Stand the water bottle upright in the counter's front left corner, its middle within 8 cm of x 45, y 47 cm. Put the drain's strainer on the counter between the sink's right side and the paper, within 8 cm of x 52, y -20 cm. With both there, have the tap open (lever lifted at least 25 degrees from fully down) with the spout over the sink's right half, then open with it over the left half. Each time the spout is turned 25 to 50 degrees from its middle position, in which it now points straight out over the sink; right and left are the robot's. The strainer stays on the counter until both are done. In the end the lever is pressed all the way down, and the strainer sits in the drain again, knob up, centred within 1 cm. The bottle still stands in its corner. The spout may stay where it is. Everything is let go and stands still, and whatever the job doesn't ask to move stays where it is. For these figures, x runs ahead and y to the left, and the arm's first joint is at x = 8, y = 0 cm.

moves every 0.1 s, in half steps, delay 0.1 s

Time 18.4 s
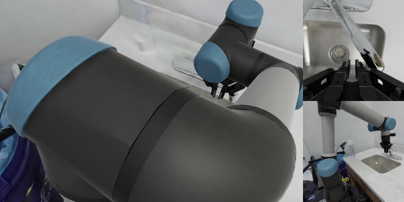C556 R548675374500600500591500459011

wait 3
R481508496
R463518492
R426536484500500500510
R397550477501500498510
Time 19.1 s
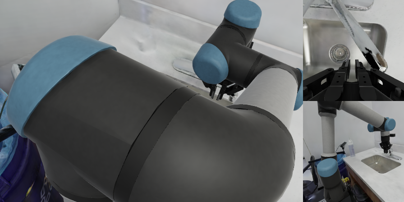C556 R546676373499600500591501459011

R379578474501500498516
R373602472501500498516
R391632475501500498507
R411654478498500499506
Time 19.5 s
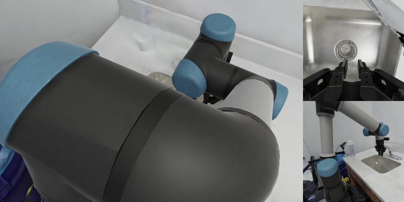C556 R533685371500600500591500459024

R439674484
R460684487
R474692491
R483694492
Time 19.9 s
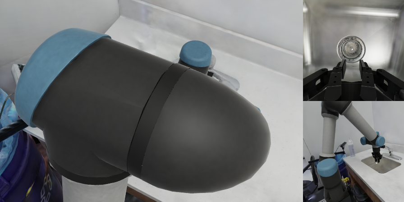C556 R525705369500600500591500459028

R488684493
R489674494
R492640494
R492612494
